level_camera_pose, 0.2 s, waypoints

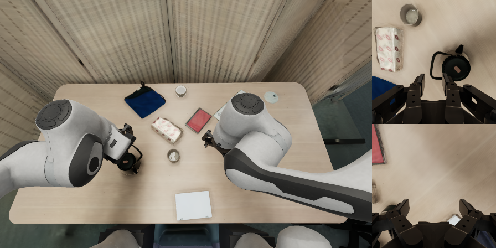R 113 650 177, -7 99 -8, 74 0 -67, 85. L -227 609 196, 9 99 12, -53 15 -83, 30. Camera 781, -1 91 42, 100 1 0
R528662294493599492574500433085 L443652299509599512447515417030

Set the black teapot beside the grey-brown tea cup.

R536660293496600496574500433085 L444656300511598513441517421030
